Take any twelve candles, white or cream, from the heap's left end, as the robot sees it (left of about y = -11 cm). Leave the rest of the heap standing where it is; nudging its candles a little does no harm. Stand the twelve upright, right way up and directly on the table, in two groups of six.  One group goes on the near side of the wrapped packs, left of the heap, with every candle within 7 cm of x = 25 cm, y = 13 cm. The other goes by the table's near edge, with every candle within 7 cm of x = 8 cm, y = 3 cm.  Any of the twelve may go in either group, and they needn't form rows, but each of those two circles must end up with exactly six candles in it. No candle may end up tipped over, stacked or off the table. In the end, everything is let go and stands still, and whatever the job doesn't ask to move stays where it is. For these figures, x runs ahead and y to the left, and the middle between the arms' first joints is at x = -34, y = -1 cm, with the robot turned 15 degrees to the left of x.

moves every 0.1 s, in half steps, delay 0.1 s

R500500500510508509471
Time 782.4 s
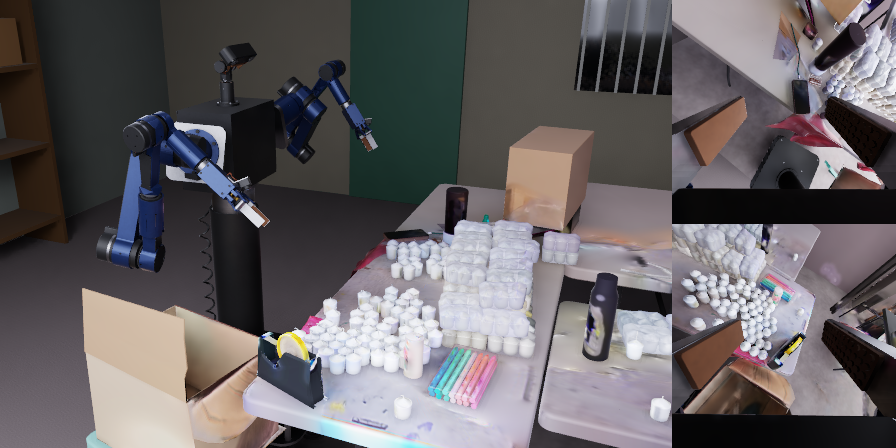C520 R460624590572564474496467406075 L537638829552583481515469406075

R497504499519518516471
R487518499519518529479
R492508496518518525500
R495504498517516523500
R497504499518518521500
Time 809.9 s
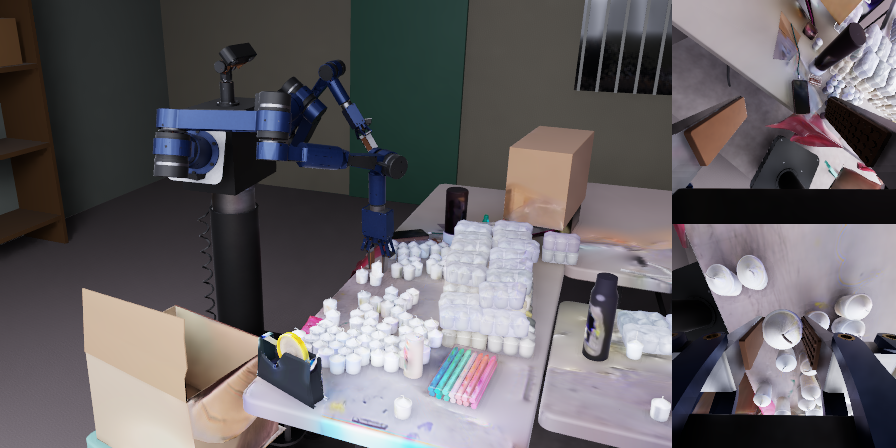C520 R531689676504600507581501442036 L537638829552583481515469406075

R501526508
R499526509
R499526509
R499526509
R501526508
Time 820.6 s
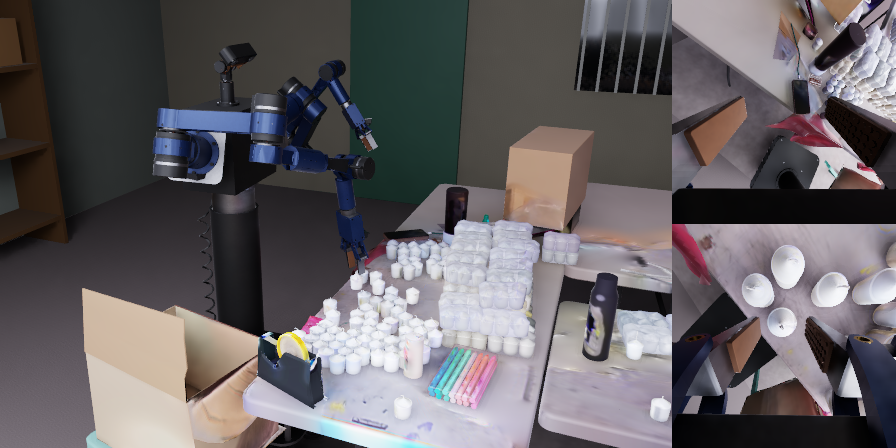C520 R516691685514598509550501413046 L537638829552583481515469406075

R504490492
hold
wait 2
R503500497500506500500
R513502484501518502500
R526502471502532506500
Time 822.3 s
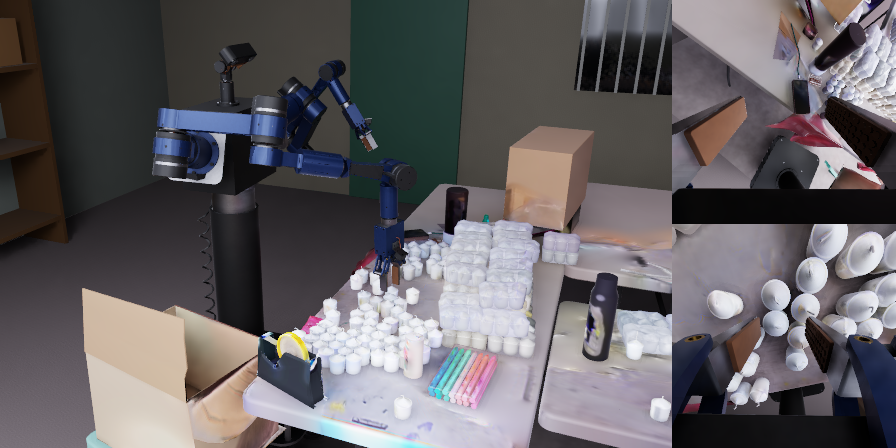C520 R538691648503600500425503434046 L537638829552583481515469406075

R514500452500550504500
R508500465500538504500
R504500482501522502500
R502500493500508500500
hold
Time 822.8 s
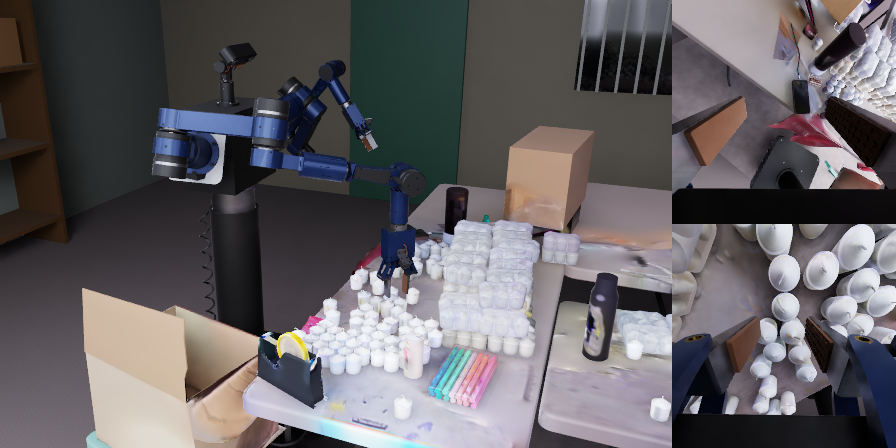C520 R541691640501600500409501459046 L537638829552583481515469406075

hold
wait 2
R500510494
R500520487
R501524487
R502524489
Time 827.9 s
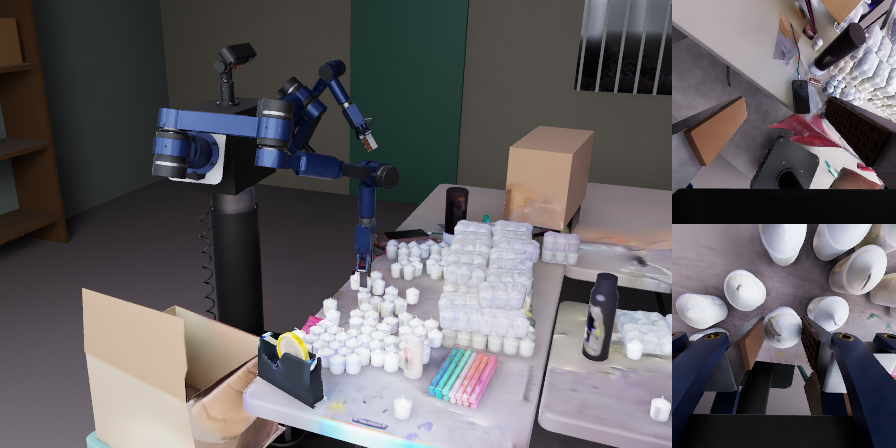C520 R521699673500600500473499404035 L537638829552583481515469406075

R502524506
R501518504
R501512504
R501510502
R500506500502500499514
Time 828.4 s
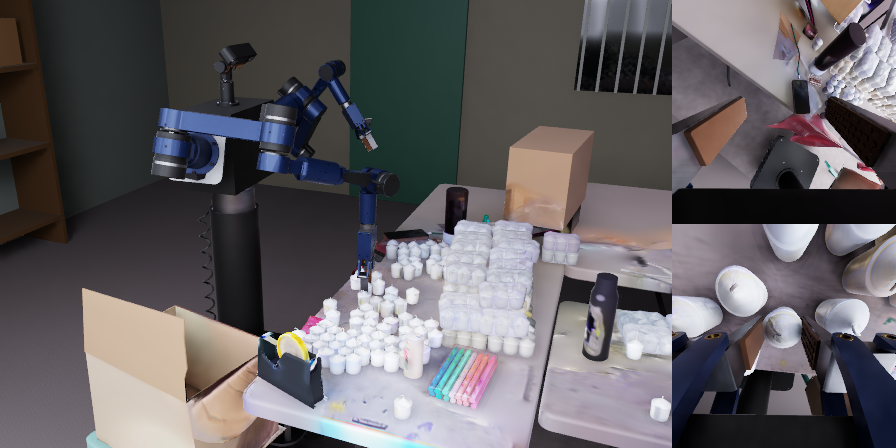C520 R522704674500600500473499404035 L537638829552583481515469406075

R500502500502500499513
R500502500500500500510
hold
hold
hold
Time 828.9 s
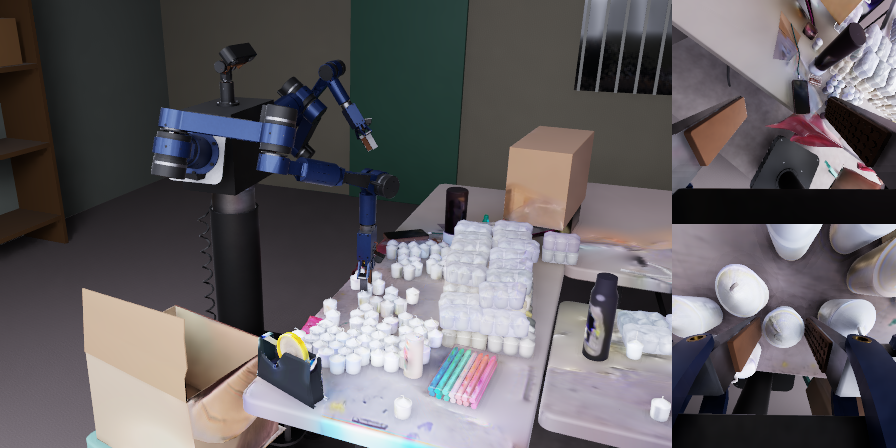C520 R522704674500600500473500404045 L537638829552583481515469406075

hold
R500466500
R500432500
R502426482
R499436464
R501464474
R502490493
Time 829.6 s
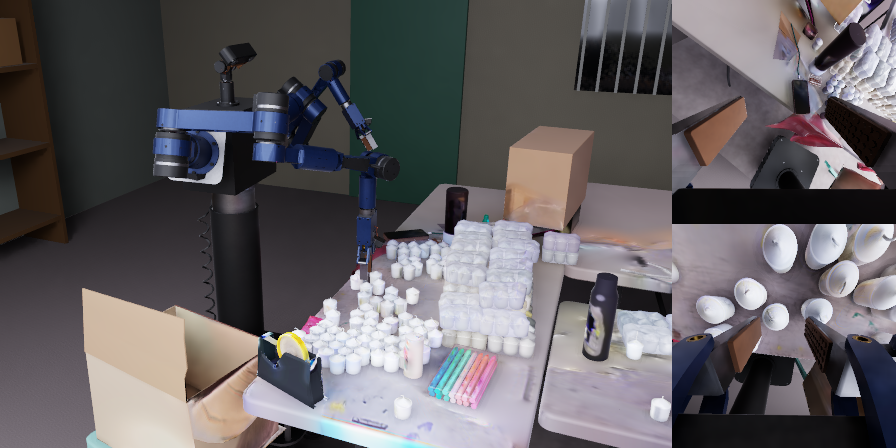C520 R522690670500600500473501404045 L537638829552583481515469406075

hold
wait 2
R509502462
R520508392
R520510375
R509506433
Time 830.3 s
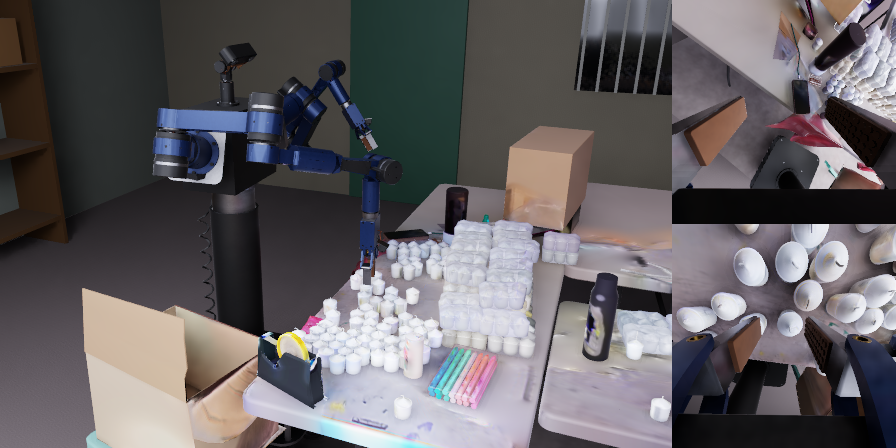C520 R524691653500600500473500404045 L537638829552583481515469406075

R501502485
hold
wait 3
R507510502
R512520504
R511526502
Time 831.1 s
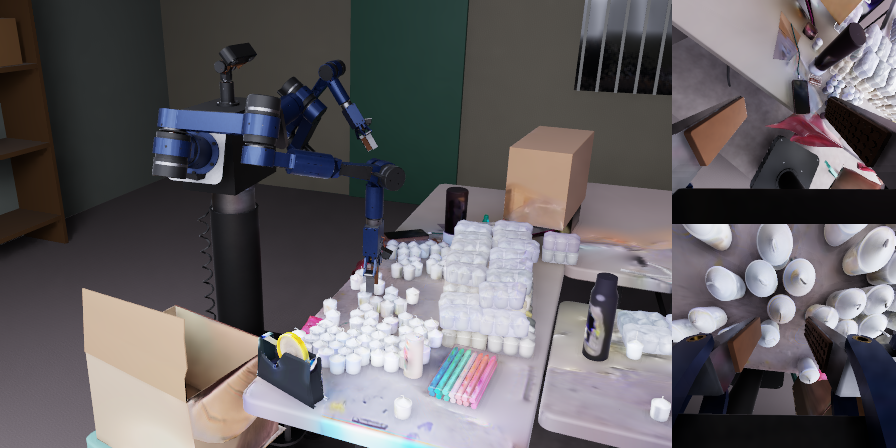C520 R526693652500600500473500404045 L537638829552583481515469406075

R511526500
R506526500
R504528500
R504528499
R502528499
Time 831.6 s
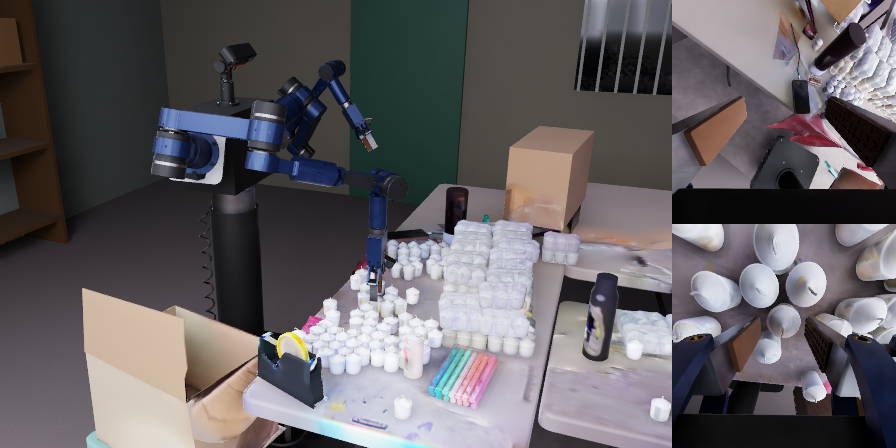C520 R528700652500600500473500404045 L537638829552583481515469406075

R500524500
R500520500
R500512500
R500508500
R500504500498500501480
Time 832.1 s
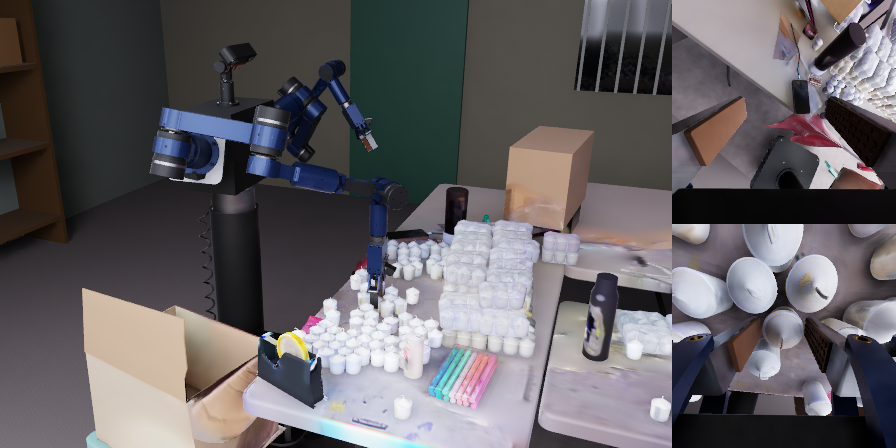C520 R528704652500600500473500404045 L537638829552583481515469406075

R500502500498500501480
R500500500500500500486
R500500500500500500490
R500500500500500500490
R500500500500500500490
R500466500
R500432500
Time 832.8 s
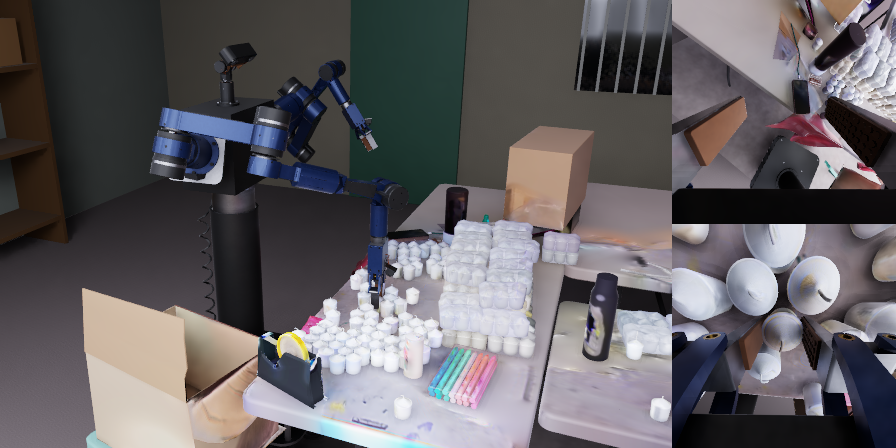C520 R528702652500600500474500404036 L537638829552583481515469406075

R502420499
R502424499
R504456500
R504486499
R500500500
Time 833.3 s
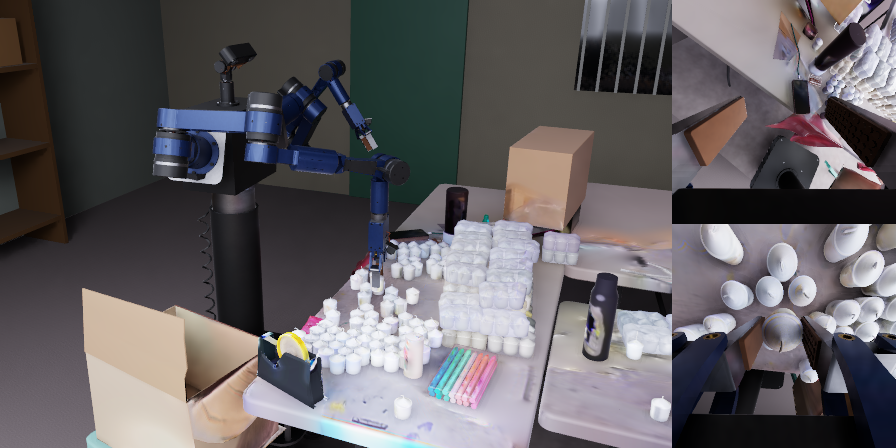C520 R528688652500600500474500404036 L537638829552583481515469406075

hold
R492500512501490502490
R472500540500464500490
R450500572500436500490
R433500589500420500490
R426500587500418500490
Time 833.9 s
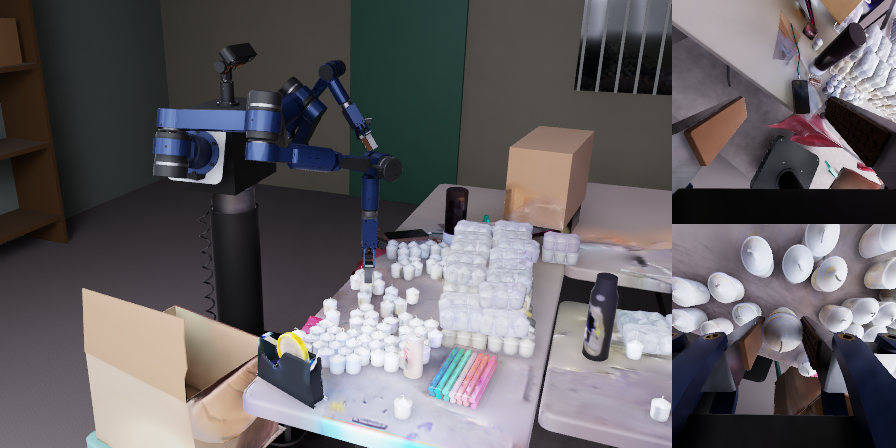C520 R518688664499600500515500401036 L537638829552583481515469406075

R432498570500428500490
R455498545502454499490
R481500518500484500490
R496500501
hold
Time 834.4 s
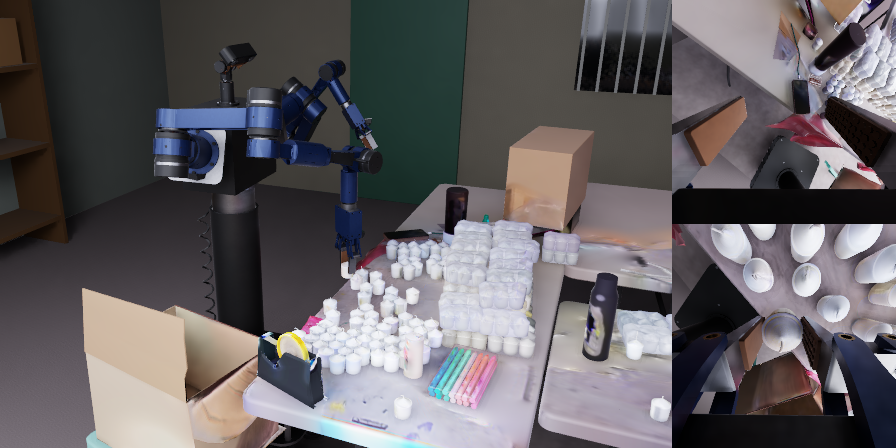C520 R508688675500600500549500413036 L537638829552583481515469406075

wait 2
R501512504
R503522507502498499490
R501526508
R500526506
R501526508
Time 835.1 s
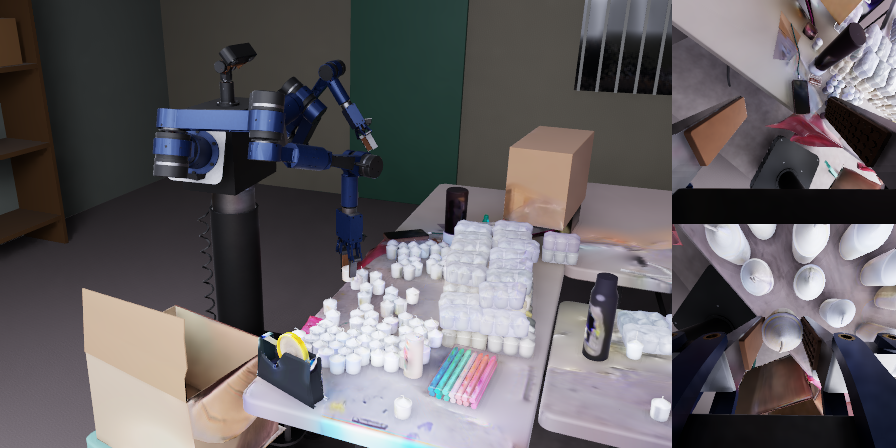C520 R509693676500600500550500413036 L537638829552583481515469406075

R501526508
R501526508
R500526506
R502526506
R503526507
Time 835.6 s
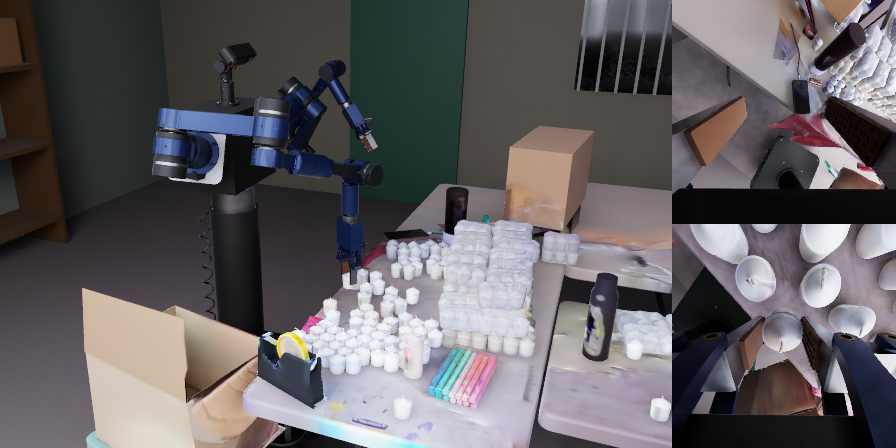C520 R510700678500600500550500413036 L537638829552583481515469406075

R500522506
R500518504
R501514504
R501512502
R498506501500500500514
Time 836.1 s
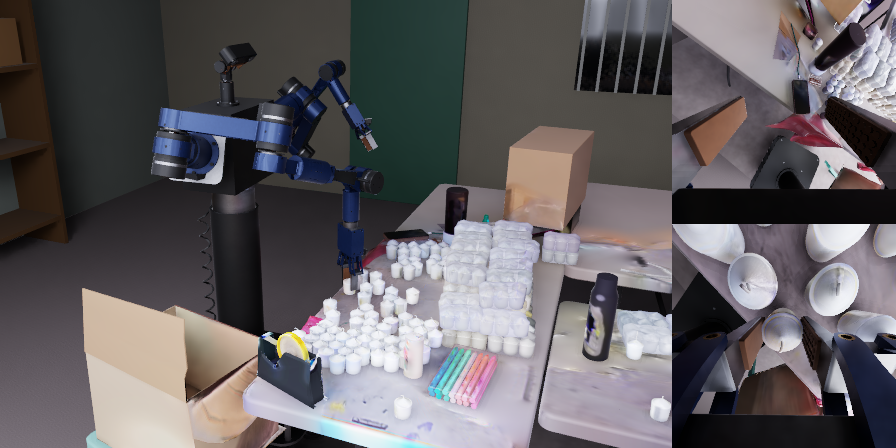C520 R510704679500600500550500413036 L537638829552583481515469406075

R498502501500500500514
R500500500500500500512
hold
hold
hold
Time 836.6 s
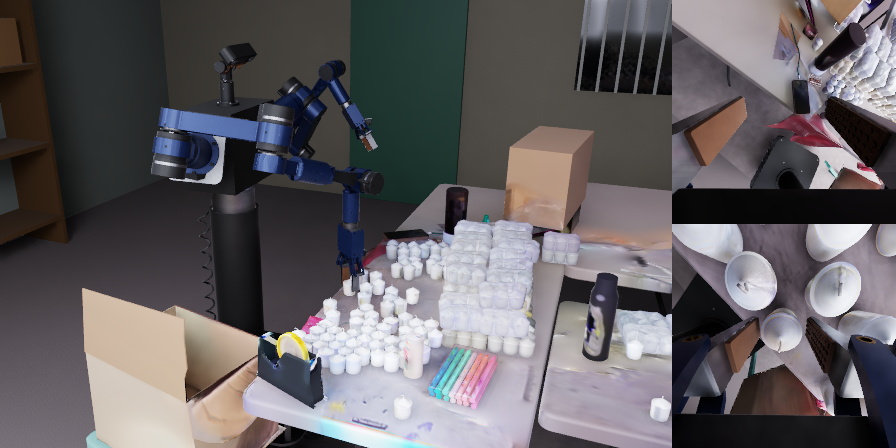C520 R510704679500600500550500413048 L537638829552583481515469406075

hold
R500466500
R500432500
R507424491
R509432479
R510434475
R510434475
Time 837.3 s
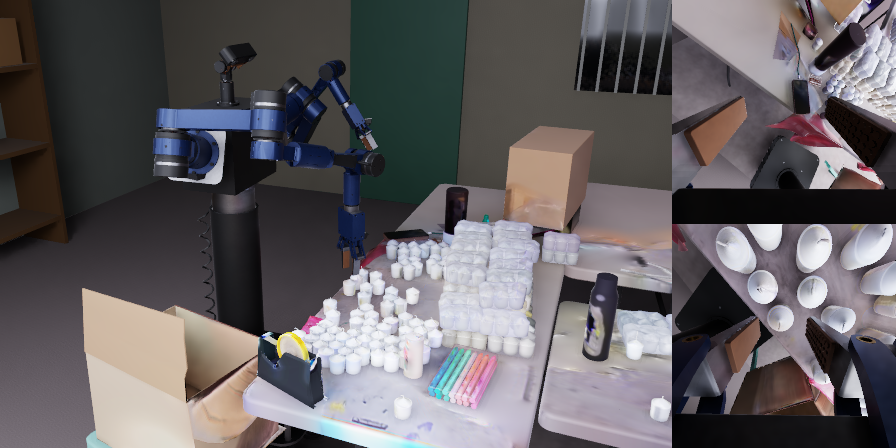C520 R511687676500600501550501413048 L537638829552583481515469406075

R506462487
R503488497
hold
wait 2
R504504499502500499500
R514514493509500495500
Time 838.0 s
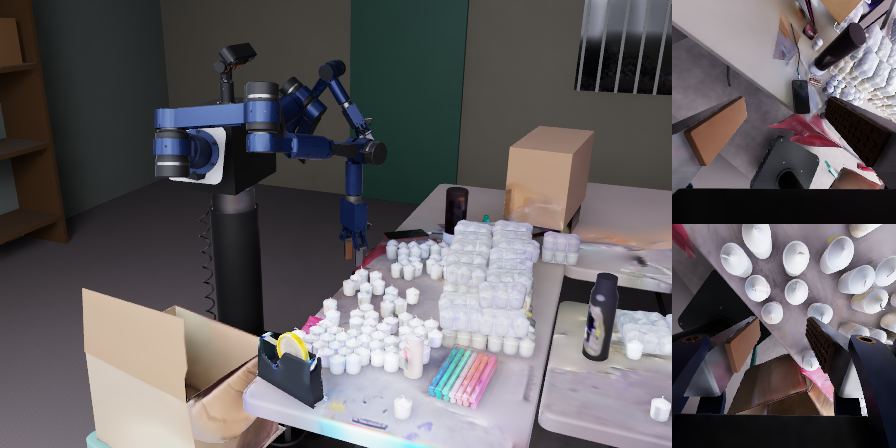C520 R512682674500600501550500413048 L537638829552583481515469406075

R529524485517500489500
R541530472522500483500
R548532457523502476500
R549528443522504473500
R549522431521504471500
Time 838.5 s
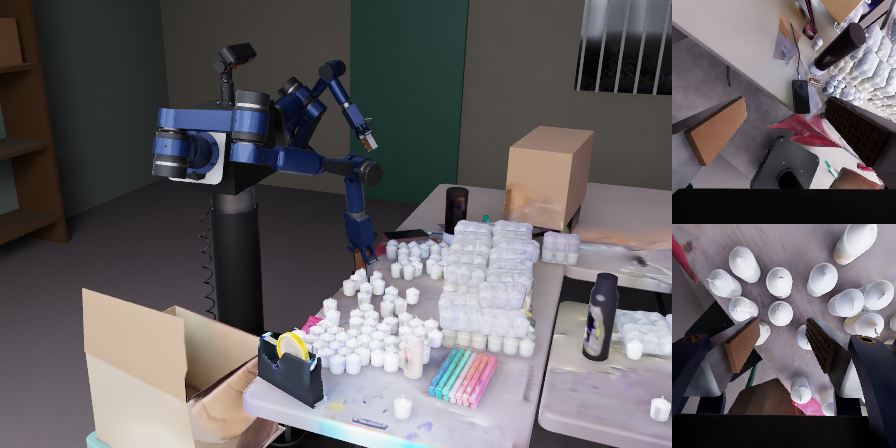C520 R522689669516597518551508414048 L537638829552583481515469406075

R544514422518504468500
R534508415512506468500
R527502413508506469500
R518496423505504473500
R509494437501504480500
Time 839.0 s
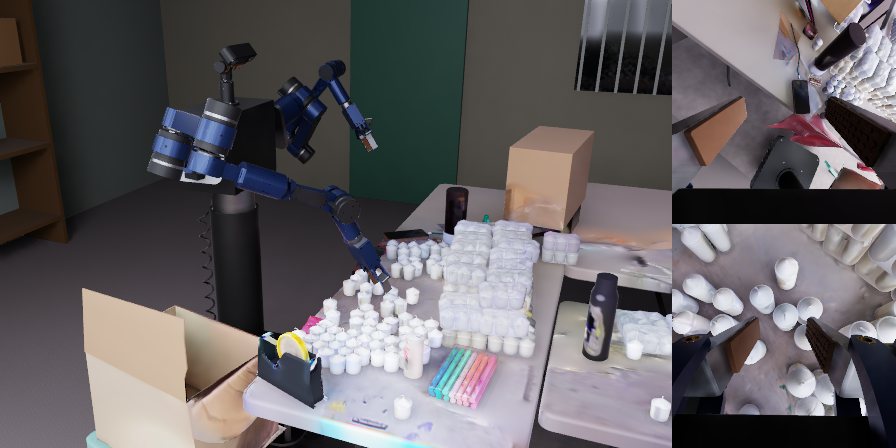C520 R533690648546583530551503414048 L537638829552583481515469406075

R504496460500504489500
R500500483
R499500496
hold
hold
